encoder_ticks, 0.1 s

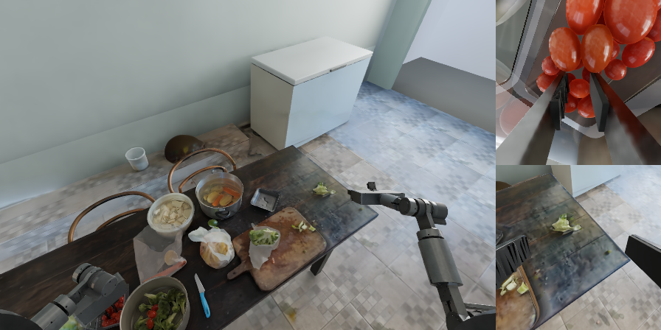R joints 108 -69 -71 -76 12 52 -9, 712 -500 265, 73 1 -68, 1 -100 -1, 96. L joints 93 80 -85 -76 -4 83 -73, 299 529 36, -14 5 -99, 77 -63 -14, 19. Torso joints 340. Base. Camera 61 -1 1090, 71 0 -71, 0 -100 0
3275,1261,1240,1184,2189,2645,1948,96,3112,2954,1085,1181,2005,2994,1219,19,340,0,0,2048

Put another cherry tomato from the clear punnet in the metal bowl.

3275,1261,1240,1184,2189,2645,1948,96,3112,2954,1085,1177,2005,2998,1219,18,340,0,0,2048
